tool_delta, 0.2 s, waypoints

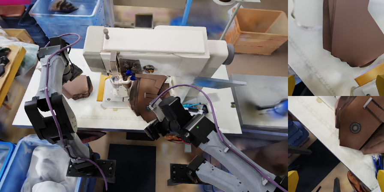R 71 684 267, -38 82 42, 74 0 67, 93. L -342 694 457, -25 96 16, 61 3 79, 93. Camera 864, 2 87 49, 100 -2 0

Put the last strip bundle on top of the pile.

done
